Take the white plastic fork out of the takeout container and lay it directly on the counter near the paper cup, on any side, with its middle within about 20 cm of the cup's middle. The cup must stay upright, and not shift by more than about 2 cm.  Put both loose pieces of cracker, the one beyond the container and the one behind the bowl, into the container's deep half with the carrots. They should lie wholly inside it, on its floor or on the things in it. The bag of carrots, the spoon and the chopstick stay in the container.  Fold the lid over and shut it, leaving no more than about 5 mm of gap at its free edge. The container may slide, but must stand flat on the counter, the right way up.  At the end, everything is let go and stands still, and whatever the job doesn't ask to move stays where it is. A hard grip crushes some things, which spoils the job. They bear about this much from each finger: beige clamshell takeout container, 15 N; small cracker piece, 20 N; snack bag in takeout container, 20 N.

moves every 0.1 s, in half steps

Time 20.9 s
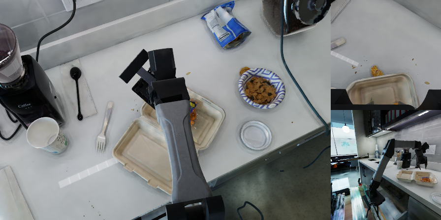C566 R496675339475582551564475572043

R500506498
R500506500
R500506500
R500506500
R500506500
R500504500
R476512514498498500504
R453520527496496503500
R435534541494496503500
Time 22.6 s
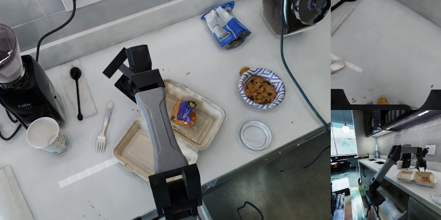C566 R481690348471584545561480576046

R560520455490502489500
R569490462499502490500
R568486468501502490500
R555494472501500490500
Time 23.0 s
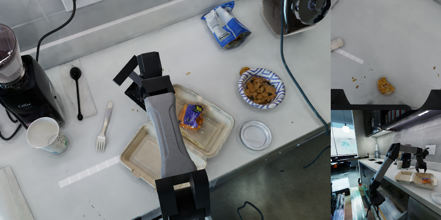C566 R490690343475587543562480576046

R526500486499494494500
R504502497498490498500
R500504500498492500500
R497504508495482509500
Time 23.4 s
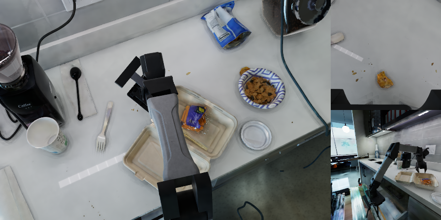C566 R492689341475587542560480577046

R494506513492474517500
R489512520491464523500
R484522518487458526500
R476528515486454528500
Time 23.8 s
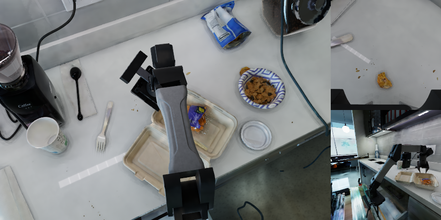C566 R492687343462587532550490586046

R472526518488452532500
R476522517495464525500
R480518517503476518500
R485516506501486510500
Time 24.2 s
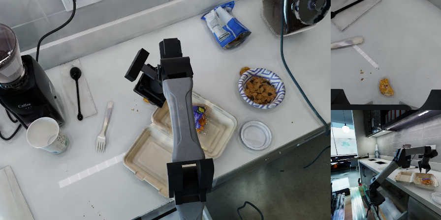C566 R490688345449583523538497593046

R488516502499492506500
R492518501497494505500
R494520501497496505500
R496520503
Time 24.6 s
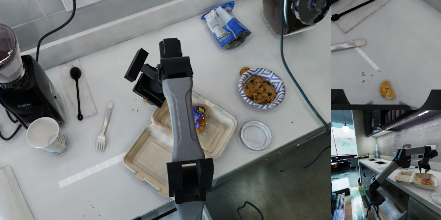C566 R489688345447582522535498594046

R500518500
R502516500
R504512499
R504510497
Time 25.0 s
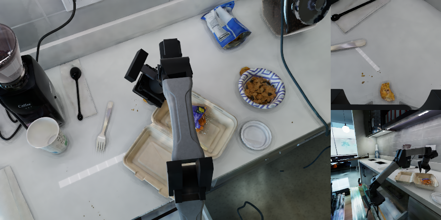C566 R488689346446581522535498594046

R504508497
R502506498
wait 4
R492508503
R485514508500500502500
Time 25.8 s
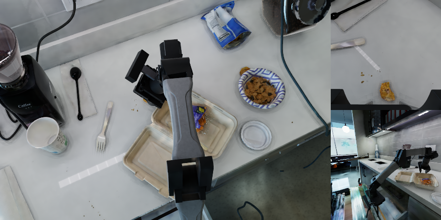C566 R489691346446581521535499594046

R479518509
R482516504
R484516500
R482516499
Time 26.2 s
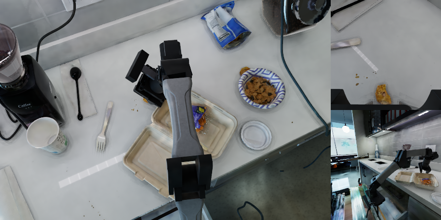C566 R488693348446581523535497594046

R480518499
R479520495
R479518497
R481514495
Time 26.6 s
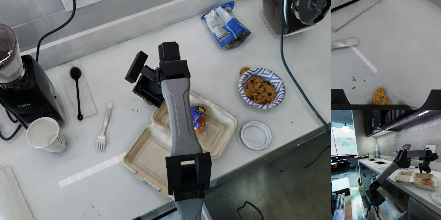C566 R487695349445580523535497594046

R485510492
R485510492
R485510492
R485510492
R485510492
R485510492
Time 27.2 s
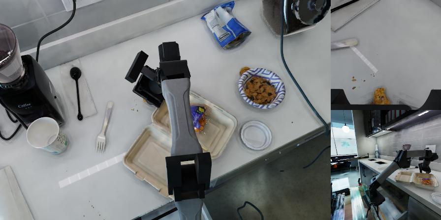C566 R487695349445580523536498593046

R485510492
R485510492
R485510492
R485510492
R485510492
R485510492
R485510492
R485508492498496500495
R485508492498496500495
R485508492498496500492
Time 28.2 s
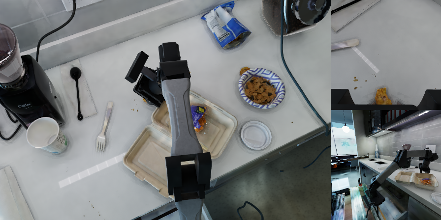C566 R487695348445580522536499593040

R488506498500496498492
R488506498500496498495
R488506502502498498492
R488506500502498498495
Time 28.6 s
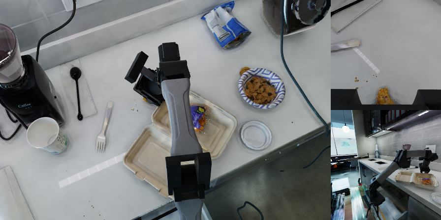C566 R487695348444580522536500593027

R490506499502498498492
R492506499502498498492
R492506499502498498495
R492480499504498497492
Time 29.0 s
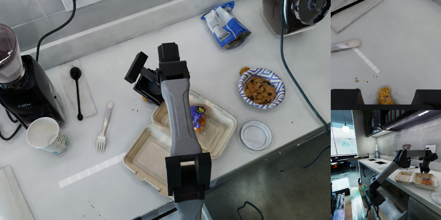C566 R486695347444580522536500593025

R494456501508498499495
R502414498512504500495
R514376500516512502506
R540366494514528498500
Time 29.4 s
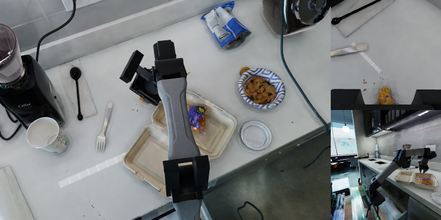C566 R485689345445581522536499593024

R555368486512540496500
R565396471505548495500
R575412461501554494500
R581432458495556493500
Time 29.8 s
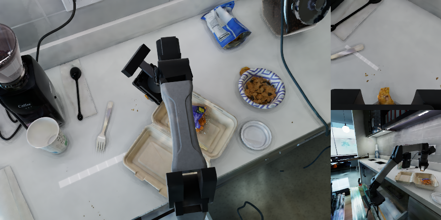C566 R490681341453583530552498585024

R577450461491556491500
R561458473495544493500
R551464477499532496500
R546462479506524497500
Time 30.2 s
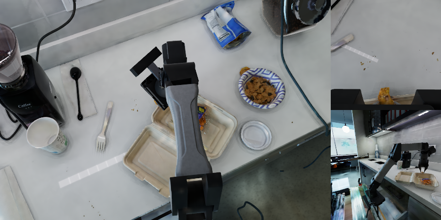C566 R497683337463588531566502575024

R546458479508522499500
R542454482508518499500
R540458482508518499500
R538462487508516499500
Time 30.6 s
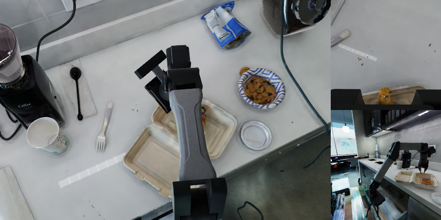C566 R499683335465588533570501572024

R538464485506516499500
R540468484506516499500
R538470485506514499500
R535468487504514499500
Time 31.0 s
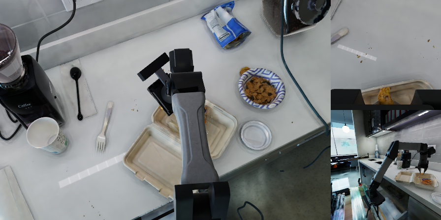C566 R501684334465587534571502570024

R531464492506512499500
R527462492506510499500
R527462492506510499500
R523458495508508499500
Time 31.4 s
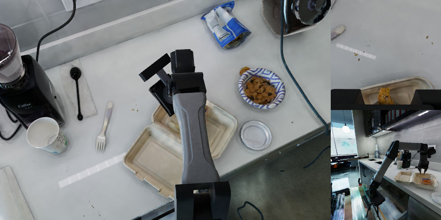C566 R503684334467588534572501569024

R522458495508508501500
R518460496506508501500
R509468495506506501500
R502484498
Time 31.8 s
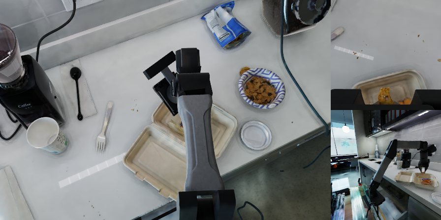C566 R505679333468587537575499566024

R498496500
R498504502
R498506502
R498506502
R498506502
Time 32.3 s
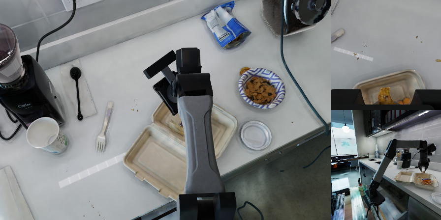C566 R505679333468587538575499566024

R498506500
R500506500
R500504500
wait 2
R498528502498498500490
R498554502
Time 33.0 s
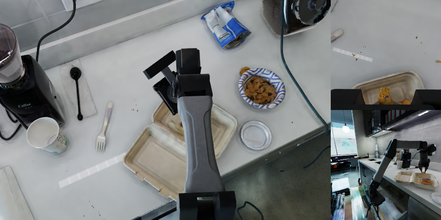C566 R505681334468586539575498566023

R499568496
R501566492
R499540494500498500516
R499518496500500500516
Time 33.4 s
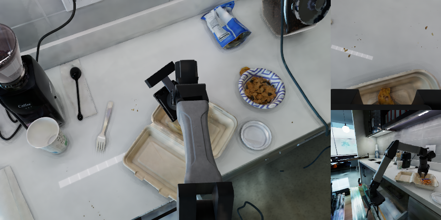C566 R505693333468587537575500566034

R500492498502498500511
R500476502
R503444504
R503414506
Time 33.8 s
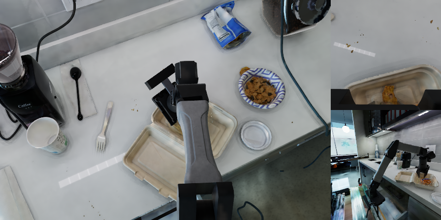C566 R505691330468589533575502566038

R530392542512500500500
R558396569512500500500
R578436578514508498500
R577476576513514494500
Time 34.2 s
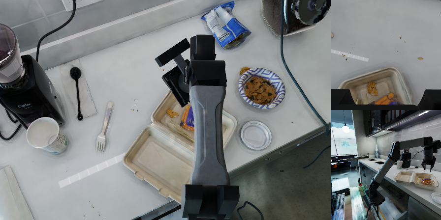C566 R515673339471586541579497562038

R554496551507512495500
R538502541513520492480
R531504534517528490480
R529506518515538490493
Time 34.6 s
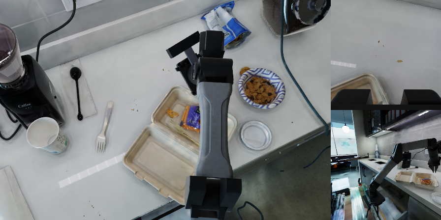C566 R521676348480584551584489552016

R531492506515544490506
R529476506521546489500
R527472506523548489500
R523478507521548489500
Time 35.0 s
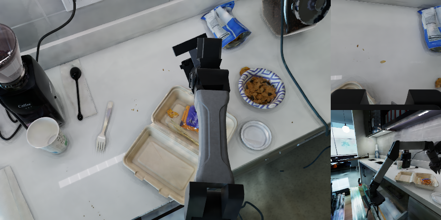C566 R526676351497577563593479531018

R525486507519548489500
R529490506519548489500
R529490506520550487500
R531486506522550487500
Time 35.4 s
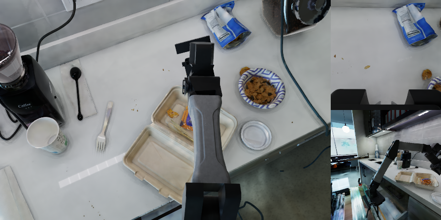C566 R530678355517570569595471506018

R529482506523550489500
R531480504523550489500
R531480506525550488500
R531486508524550486500
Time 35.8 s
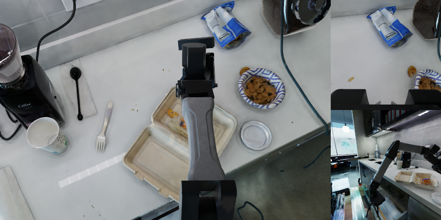C566 R535676357538559571592466479018

R529494506522548487500
R529504508520548487500
R531520508516550488500
R532534512514550488500
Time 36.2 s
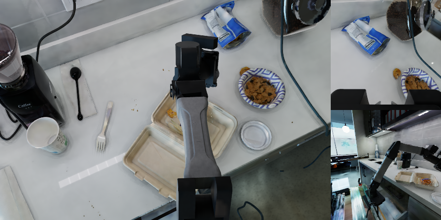C566 R539674359558547566581465454018

R531532518517550490500
R530512524523548489500
R530496526527548488500
R543502536527542488500
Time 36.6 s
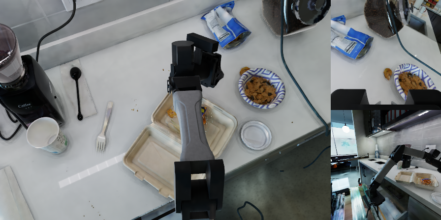C566 R544677362575537554566465433018

R554516541521536489500
R556528539513528492500
R555532533507520495500
R553526529504512497500
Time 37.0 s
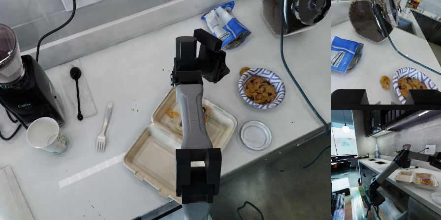C566 R551681368583530547555468423018

R542520526504506497500
R530518526
R521520523
R519520522
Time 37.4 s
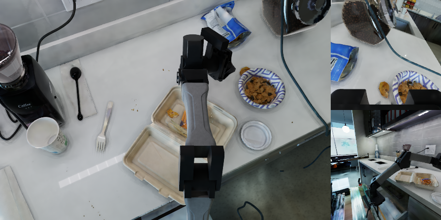C566 R556682370584529545553470420018

R519522520
R519520520
R519520522
R517520522
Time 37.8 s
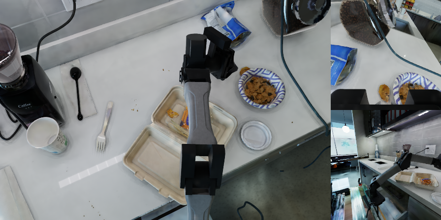C566 R558683372585528544552470420018

R511520519496496501500
R506520513494496501500
R504520512494496501500
R503518510494496501500
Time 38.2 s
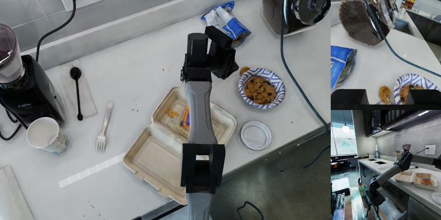C566 R559683373585528544552470420018

R503518510496496501500
R503518510496496501500
R503518508496496501500
R503512506
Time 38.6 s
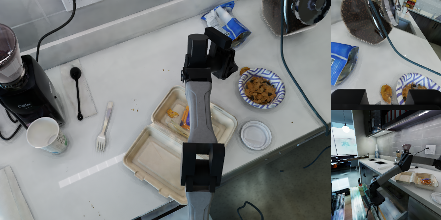C566 R559686373584529545553469421018

R503502504
R501494504
R500492502
hold
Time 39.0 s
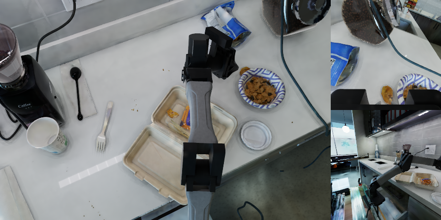C566 R559685374584529546553469421018

hold
hold
R516510502505504505482
R533518507512506510482
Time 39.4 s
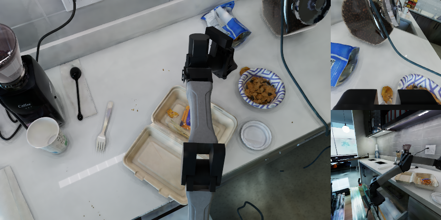C566 R560685374584529546553470421002

R533518505512506510500
R535524505514506512500
R528522510516504512500
R520524511516504514500
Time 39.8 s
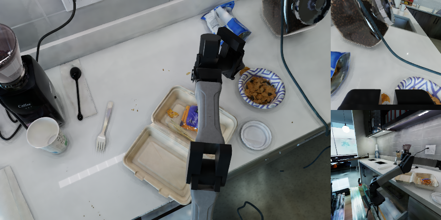C566 R567687375584530545552478417000

R516530510512504512500
R511530509508502511500
R507526507505502507500
R503520508505502505500
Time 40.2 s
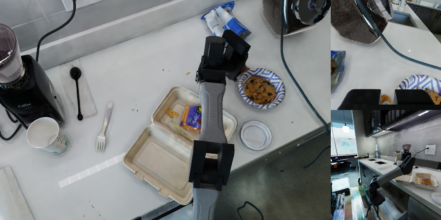C566 R570691376584532545552482416000

R503516508507502505500
R505518505505502503500
R505516503505502503500
R504514501
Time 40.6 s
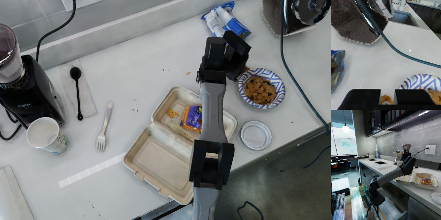C566 R570692377584532545552483416000

R502512502
R500512500
R498512500
R498512500
